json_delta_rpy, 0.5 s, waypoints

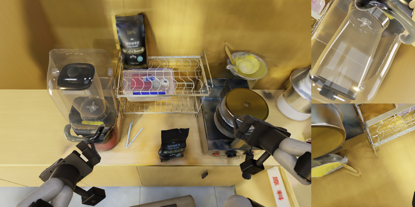R 320 -252 429, 79 -1 -61, 29 88 36, 89. L 320 246 414, 77 -2 -64, -32 85 -41, 89. Base. Camera 127 64 916, 53 -10 -84, -17 -99 1

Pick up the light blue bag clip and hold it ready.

{"base": {"forward": 13.1, "left": -4.4, "turn_left": 0.4}}
